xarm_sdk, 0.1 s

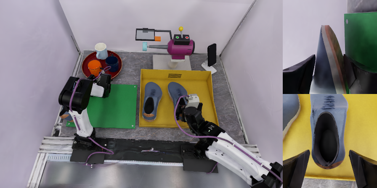R 207 -211 111, 86 8 -51, 13 -99 6, 83. L 326 427 84, 36 90 -25, -11 -23 -97, 59. Camera -165 19 903, 50 2 -86, 7 -100 2
right.set_servo_cartesian([206.5, -211.0, 111.2, 173.3, -59.1, 13.4])
right.set_gripper_position(850)
left.set_servo_cartesian([326.0, 426.9, 83.7, -104.7, 0.7, -21.9])
left.set_gripper_position(602)

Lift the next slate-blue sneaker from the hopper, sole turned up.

right.set_servo_cartesian([206.7, -210.8, 111.4, 173.4, -59.2, 13.3])
left.set_servo_cartesian([329.8, 425.9, 75.5, -106.1, 1.2, -21.9])
left.set_gripper_position(212)
